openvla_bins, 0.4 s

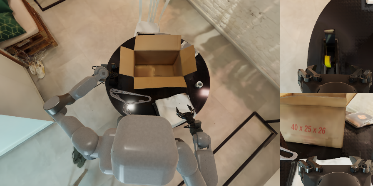R 330 105 1067, -17 -60 79, 98 -20 5, 89. L -255 -170 1241, 5 -14 99, 100 4 -4, 89. Camera 1251, 0 -30 -95

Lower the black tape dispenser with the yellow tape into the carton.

128 128 128 128 128 128 255 127 124 135 118 125 128 255
